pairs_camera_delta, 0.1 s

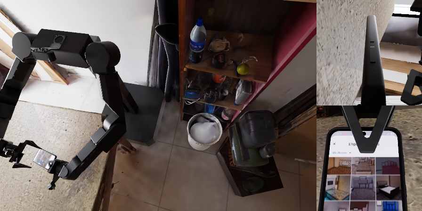R -672 282 953, 88 41 23, -33 89 -32, 99. L -584 312 956, -87 -16 47, -37 -44 -82, 11. Camera 1068, -12 -39 -91

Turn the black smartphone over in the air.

R: position x=-4 y=-3 z=-2 rotation rx=+0.1 ry=-0.8 rz=+0.5 grip=+1 | L: position x=+3 y=+3 z=-1 rotation rx=-0.8 ry=+0.1 rz=-0.3 grip=-11
